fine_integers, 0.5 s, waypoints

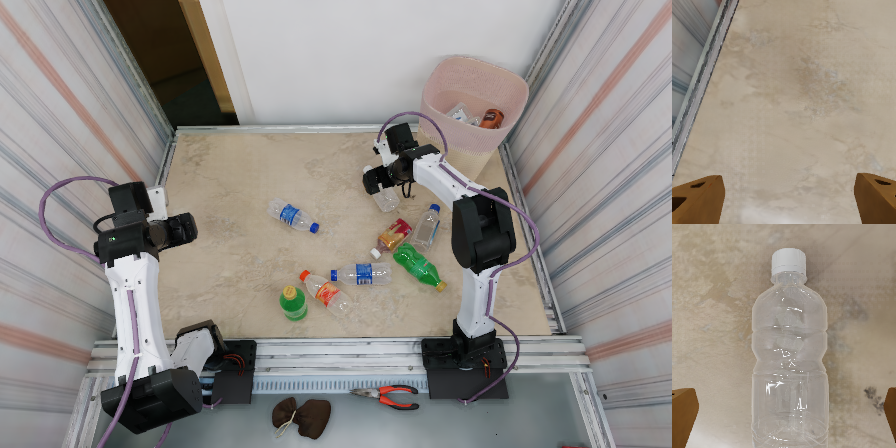R 466 -140 107, 44 18 -88, 39 -92 0, 92. L 231 377 238, 54 17 -83, 30 -95 0, 63. Camera -166 0 962, 49 0 -87, -1 -100 -1
46625,-14013,10670,-28986,-5983,-7289,9184,23052,37715,23751,-28863,-4412,-8864,6299

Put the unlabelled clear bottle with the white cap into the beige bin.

49017,-13115,3483,-28925,-6170,-7276,9237,23038,37708,23742,-28868,-4392,-8844,6416
